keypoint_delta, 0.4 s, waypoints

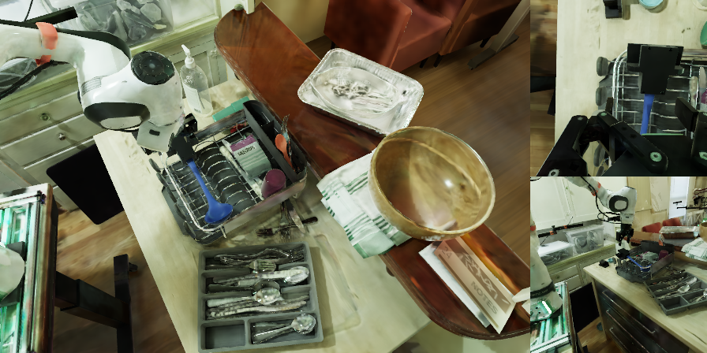R -242 733 525, -16 96 23, 83 0 56, 72. Camera 960, 0 86 50, 100 -1 0

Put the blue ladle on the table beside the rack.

R509533529502499509498499500
